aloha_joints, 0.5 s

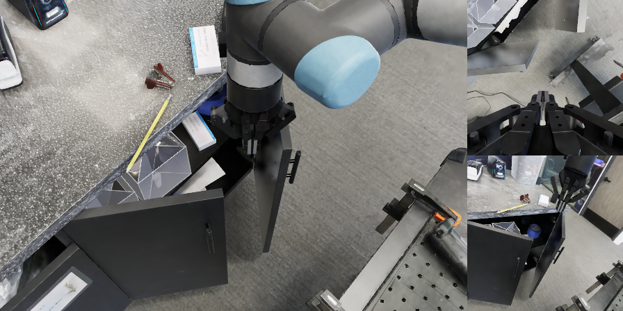R joints -191 -74 108 -116 -84 33, 531 60 511, -11 12 -99, -70 -72 -1, 1. Camera 309 348 1154, 31 -35 -88, -74 -67 0
[-3.329, -1.289, 1.878, -2.025, -1.473, 0.576, 0.01]

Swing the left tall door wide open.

[-3.268, -0.867, 1.666, -2.172, -1.424, 0.646, 0.00]
